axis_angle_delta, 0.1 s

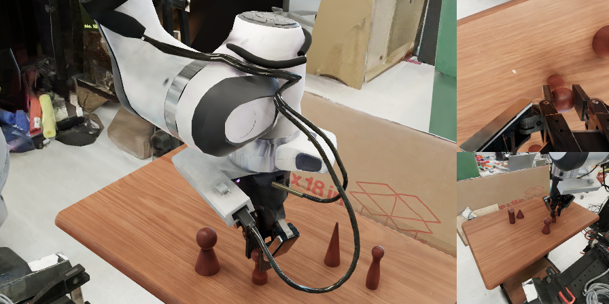R 532 -34 48, 0 1 -100, 25 97 1, 28. Camera 74 -412 580, 62 59 -52, 69 -72 0

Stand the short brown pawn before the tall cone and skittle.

position: 0.1 0.0 -0.3; rotation: -0.28 0.52 -0.81 0.7; gripper: 0.0
